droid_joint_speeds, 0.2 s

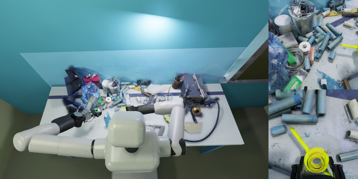R joints 69 20 -100 -103 134 7 -76, 365 28 60, 34 6 -94, 18 -98 0, 57. L joints 12 109 30 -127 -85 6 5, 350 288 123, 53 -31 -79, -50 -87 1, 37. Camera -146 -17 1268, 53 0 -85, -2 -100 -1

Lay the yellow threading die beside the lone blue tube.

[-0.01, -0.04, -0.19, 0.12, -0.07, -0.09, 0.19, 0.78, -0.03, 0.01, 0.03, 0.00, 0.01, -0.01, -0.01, 0.47]
